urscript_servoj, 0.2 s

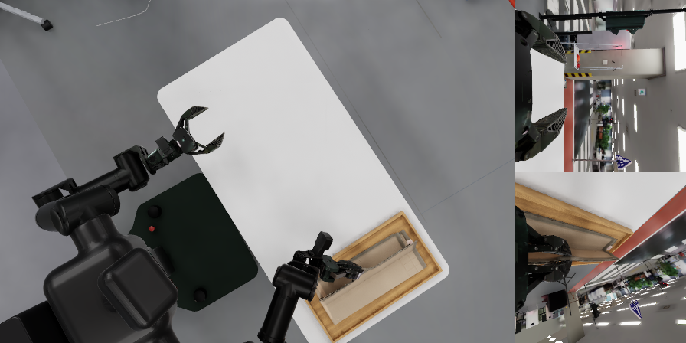R joints -32 -36 44 -97 -34 70 -57, 575 -364 99, 74 -57 -37, 2 -53 85, 9. L joints 38 16 9 -127 17 -9 7, 418 325 226, 100 7 5, 7 -100 0, 94. Camera 387 32 1440, 4 6 -100, 87 -50 0
servoj([-0.5578, -0.6212, 0.7743, -1.6910, -0.5985, 1.2217, -0.9924]) # right
rq_move(230) # right
servoj([0.6617, 0.2776, 0.1507, -2.2182, 0.2935, -0.1487, 0.1157]) # left
rq_move(0) # left

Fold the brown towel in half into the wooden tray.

servoj([-0.5571, -0.6213, 0.7744, -1.6914, -0.5985, 1.2213, -0.9938]) # right
rq_move(203) # right
